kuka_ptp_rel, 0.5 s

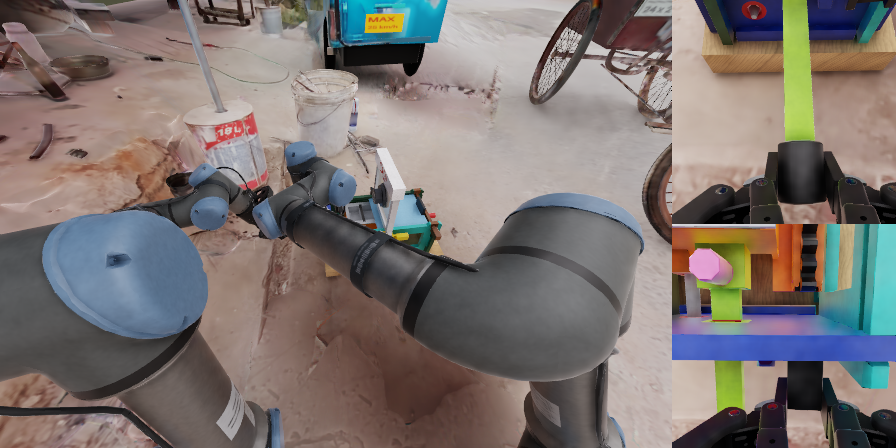R joints -43 -123 -72 -79 88 126, 573 105 143, -3 -7 -100, -98 -18 4, 23. L joints -70 -109 -103 -64 59 101, 605 242 119, 9 -51 -85, -99 -17 0, 31. Camera 94 4 750, 66 6 -75, 6 -100 -3

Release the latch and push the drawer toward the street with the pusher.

R: PTP_REL {A1 0.02, A2 0.00, A3 0.03, A4 -0.04, A5 -0.06, A6 0.03}
R: GRIP(0.1)
L: PTP_REL {A1 -1.21, A2 -0.19, A3 0.10, A4 0.81, A5 -0.12, A6 -1.40}
L: GRIP(0.0)
